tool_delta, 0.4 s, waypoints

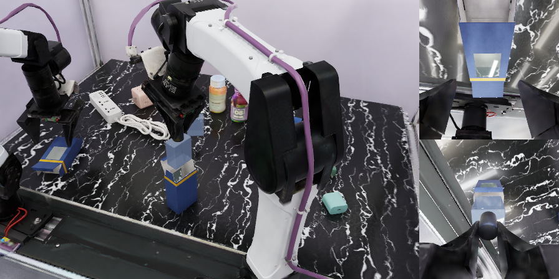R -65 426 566, -31 91 28, 68 0 74, 23. L -402 569 713, 1 100 6, 99 0 -11, 86. Camera 651, 0 63 78, 100 0 0

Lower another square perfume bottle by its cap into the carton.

R494500519499501500494 L500500500500500500501
